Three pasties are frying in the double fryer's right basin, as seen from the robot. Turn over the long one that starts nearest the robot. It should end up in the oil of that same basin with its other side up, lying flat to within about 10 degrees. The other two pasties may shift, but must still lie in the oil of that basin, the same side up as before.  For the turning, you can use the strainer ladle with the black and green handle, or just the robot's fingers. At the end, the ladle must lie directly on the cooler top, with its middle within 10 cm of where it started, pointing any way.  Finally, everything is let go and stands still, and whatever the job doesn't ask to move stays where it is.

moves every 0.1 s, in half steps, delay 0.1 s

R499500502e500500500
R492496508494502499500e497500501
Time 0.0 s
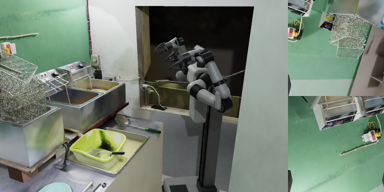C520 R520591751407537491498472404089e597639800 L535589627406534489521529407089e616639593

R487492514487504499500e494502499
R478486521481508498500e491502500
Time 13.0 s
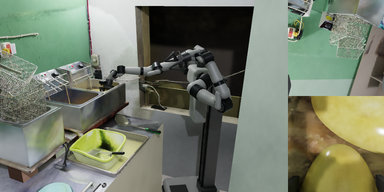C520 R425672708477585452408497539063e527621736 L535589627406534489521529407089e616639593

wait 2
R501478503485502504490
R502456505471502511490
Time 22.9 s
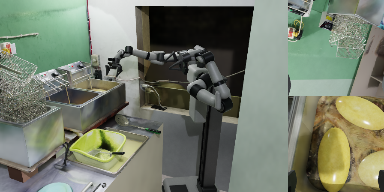C520 R437634726475578443405493531080e538607767 L535589627406534489521529407089e616639593

hold
hold
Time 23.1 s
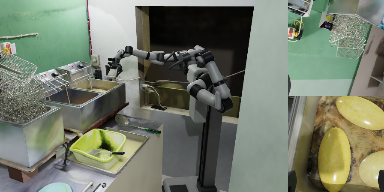C520 R438634726476578443405493531080e538607767 L535589627406534489521529407089e616639593

hold
hold
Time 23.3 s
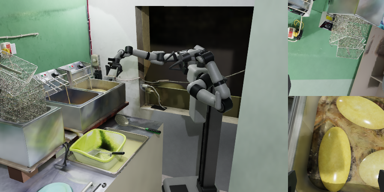C520 R438634726476578443405493531080e538607768 L535589627406534489521529407089e616639593

hold
hold
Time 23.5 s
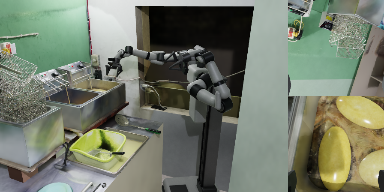C520 R438634726476578443405493531080e538607768 L535589627406534489521529407089e616639593

hold
hold
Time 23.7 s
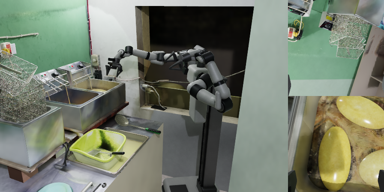C520 R438634726476578443405493531080e538607768 L535589627406534489521529407089e616639593

hold
hold
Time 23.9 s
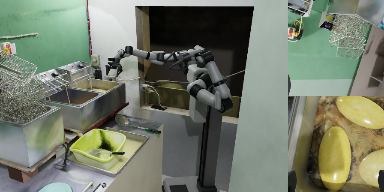C520 R438634726476578443405493531080e538607768 L535589627406534489521529407089e616639593

hold
hold
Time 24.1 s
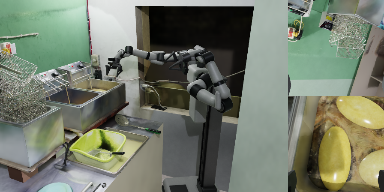C520 R438634726476578443405493531080e538607768 L535589627406534489521529407089e616639593

hold
hold
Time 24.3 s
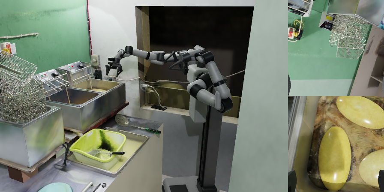C520 R438634726476578443405493531080e538607768 L535589627406534489521529407089e616639593

hold
hold
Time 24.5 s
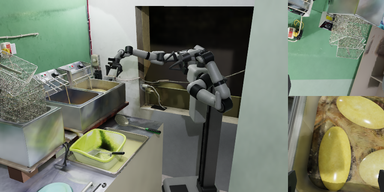C520 R438634726476578443405493531080e538607768 L535589627406534489521529407089e616639593

done
